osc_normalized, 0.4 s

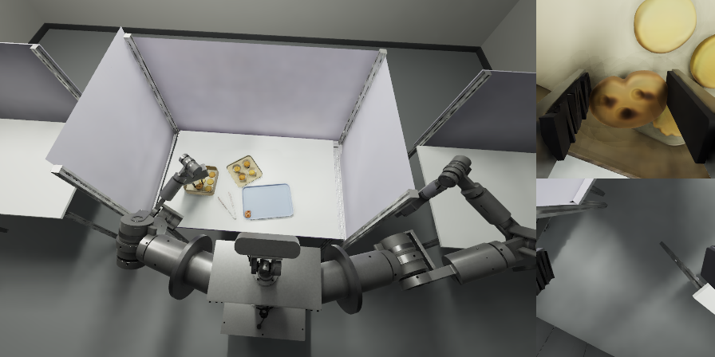R 291 -608 371, 1 0 -100, 64 -77 1, 96. L 491 463 45, 0 0 -100, 47 -88 0, 46. Camera -146 -4 1428, 46 2 -89, 7 -100 1

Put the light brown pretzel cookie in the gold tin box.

[0.000, 0.000, 0.000, 0.000, 0.000, 0.000, -1.00, -0.004, -0.002, -0.141, -0.002, -0.001, 0.004, -0.27]
